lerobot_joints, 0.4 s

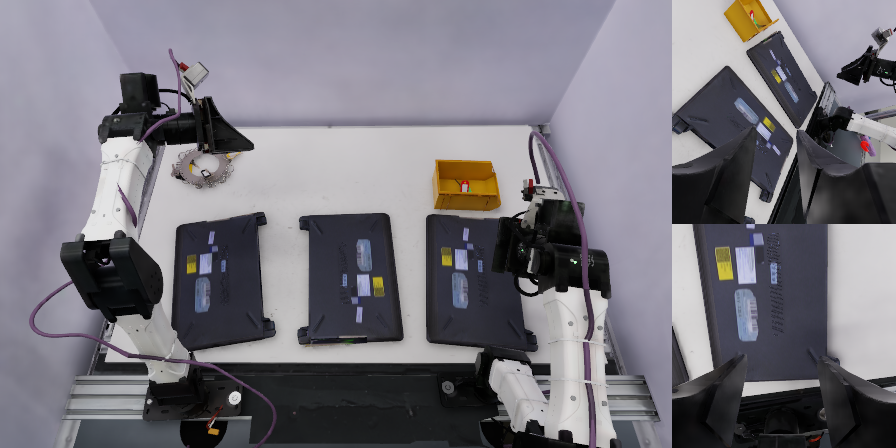R joints -12 49 60 -64 0 0, 190 -346 211, 58 -13 -80, -21 -98 0, 60. L joints 2 108 111 -49 72 -5, 412 162 337, 26 -94 -23, -58 -35 74, 36. Camera -165 -11 950, 53 0 -85, -4 -100 -3
{"right_j1.pos": -12.1, "right_j2.pos": 49.2, "right_j3.pos": 59.5, "right_j4.pos": -64.1, "right_j5.pos": 0.5, "right_j6.pos": 0.0, "right_grip.pos": 63, "left_j1.pos": 2.2, "left_j2.pos": 108.2, "left_j3.pos": 110.9, "left_j4.pos": -48.6, "left_j5.pos": 71.7, "left_j6.pos": -5.2, "left_grip.pos": 38}

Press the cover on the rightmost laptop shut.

{"right_j1.pos": -12.2, "right_j2.pos": 50.1, "right_j3.pos": 57.7, "right_j4.pos": -63.3, "right_j5.pos": 0.2, "right_j6.pos": 0.1, "right_grip.pos": 64, "left_j1.pos": 2.2, "left_j2.pos": 108.2, "left_j3.pos": 110.9, "left_j4.pos": -48.6, "left_j5.pos": 71.7, "left_j6.pos": -5.2, "left_grip.pos": 38}
